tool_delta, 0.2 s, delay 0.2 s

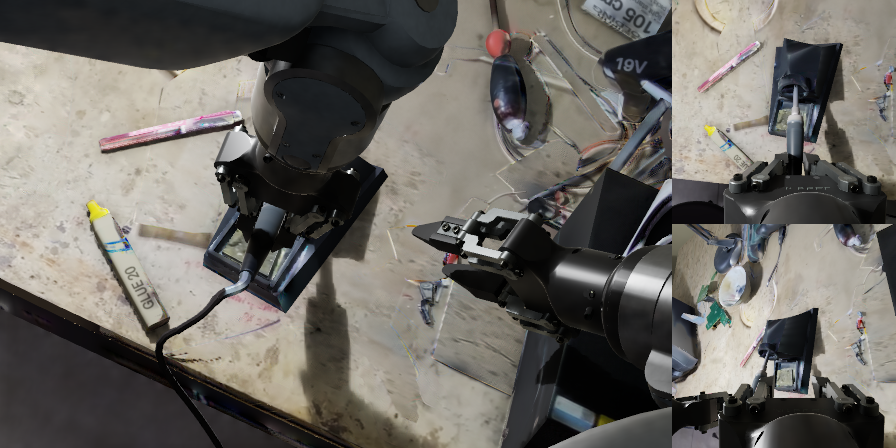R 255 725 439, -44 72 53, 72 64 -27, 40. L 139 770 459, 3 99 12, 96 0 -28, 17. Camera 870, 21 83 52, 97 -24 0

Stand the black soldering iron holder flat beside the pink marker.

R500500500500500500501 L527497515501500500483
